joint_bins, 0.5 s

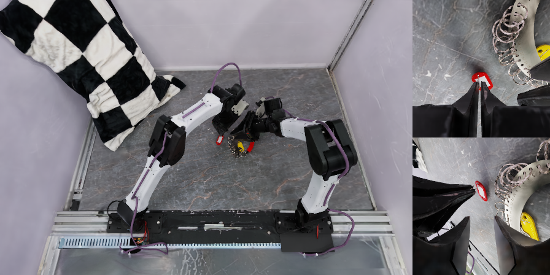R joints 15 106 55 -1 -39 49, 343 -76 53, 29 75 -60, -19 -57 -80, 30. L joints -42 140 127 -65 1 1, 361 -22 39, 13 -14 -98, -68 -73 2, 2. Camera -167 14 956, 48 3 -88, 1 -100 -3

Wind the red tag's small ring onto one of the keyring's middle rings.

128 127 127 129 129 129 89 128 129 129 126 128 129 0
